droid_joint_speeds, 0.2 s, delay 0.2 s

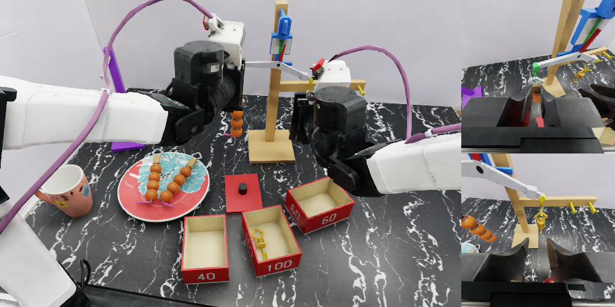R joints 39 99 53 36 30 6, 434 -61 169, 98 14 -15, 14 -99 0, 42. L joints -32 91 60 22 -22 -2, 443 99 225, 97 -17 -16, -18 -98 -1, 15. Camera -106 12 552, 72 13 -68, 16 -99 -2

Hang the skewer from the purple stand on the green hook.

[0.00, 0.00, 0.00, 0.00, 0.00, 0.00, 0.53, 0.01, 0.08, 0.08, -0.05, 0.01, -0.02, 1.00]
